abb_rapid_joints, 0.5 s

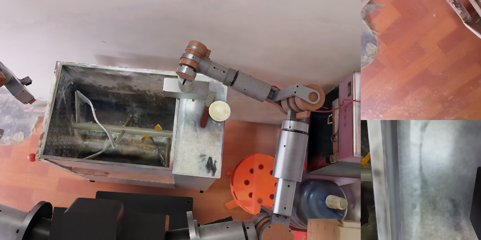R joints 11 70 6 -79 92 98 74, 459 -169 126, 13 -1 -99, -3 -100 0, 46. L joints -127 -58 110 -115 -55 130 -10, 464 456 30, 0 0 -100, -68 -73 0, 72. Camera 34 -179 1265, 28 2 -96, 7 -100 0
T_ROB_R: MoveAbsJ [11.2,70.3,6.2,-78.8,91.7,98.1,73.8], vmax, fine, tool0;
T_ROB_R: g_MoveTo 46.2;
T_ROB_L: MoveAbsJ [-126.8,-57.8,109.8,-114.6,-54.9,129.8,-10.0], vmax, fine, tool0;
T_ROB_L: g_MoveTo 71.9;

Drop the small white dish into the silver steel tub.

T_ROB_R: MoveAbsJ [10.4,46.3,-4.7,-96.1,92.2,87.6,66.9], vmax, fine, tool0;
